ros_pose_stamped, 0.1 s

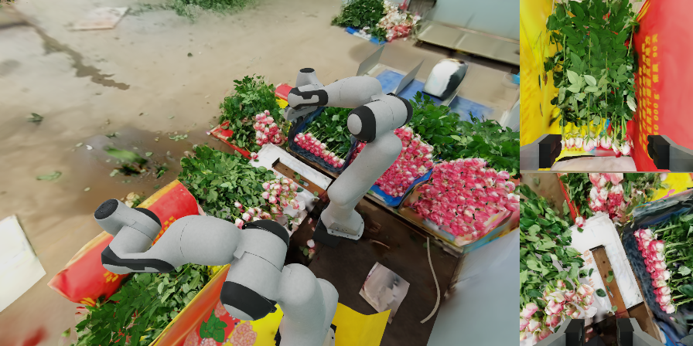R 367 -608 402, -1 1 -100, -56 -83 -1, 26. L 637 319 379, 0 0 -100, 97 -25 0, 77. Camera 96 419 1251, 28 -55 -79, -89 -45 0
right_pose: {position: {x: 0.3666, y: -0.6081, z: 0.4023}, orientation: {x: -0.956, y: 0.293, z: 0.007, w: 0.005}}
right_gripper: {position: 0.0260}
left_pose: {position: {x: 0.6365, y: 0.3193, z: 0.3793}, orientation: {x: 0.791, y: 0.612, z: -0.002, w: 0.001}}
left_gripper: {position: 0.0768}

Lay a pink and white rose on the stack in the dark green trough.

right_pose: {position: {x: 0.3959, y: -0.5267, z: 0.3722}, orientation: {x: -0.972, y: 0.235, z: 0.002, w: -0.001}}
right_gripper: {position: 0.0265}
left_gripper: {position: 0.0780}
